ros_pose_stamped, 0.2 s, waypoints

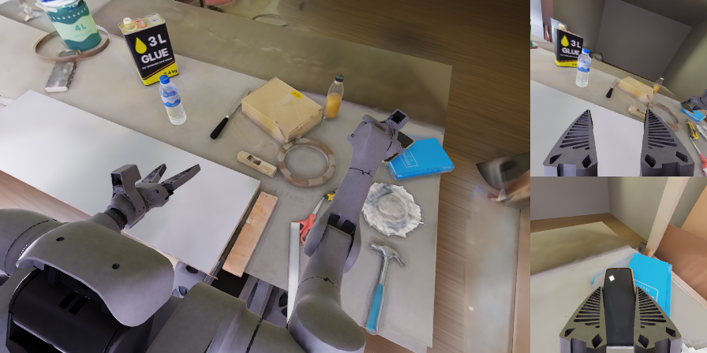R 789 -340 64, 65 -36 -67, -48 -88 0, 73. L 354 253 143, 93 -1 -36, 12 -93 34, 119. Camera 1 -173 836, 51 21 -83, 40 -92 1
right_pose: {position: {x: 0.7890, y: -0.3404, z: 0.0642}, orientation: {x: 0.884, y: -0.226, z: 0.396, w: 0.101}}
right_gripper: {position: 0.0725}
left_pose: {position: {x: 0.3537, y: 0.2527, z: 0.1431}, orientation: {x: 0.813, y: 0.148, z: 0.553, w: 0.109}}
left_gripper: {position: 0.1190}

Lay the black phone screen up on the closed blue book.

right_pose: {position: {x: 0.7926, y: -0.3680, z: 0.0692}, orientation: {x: 0.879, y: -0.238, z: 0.398, w: 0.110}}
right_gripper: {position: 0.0676}
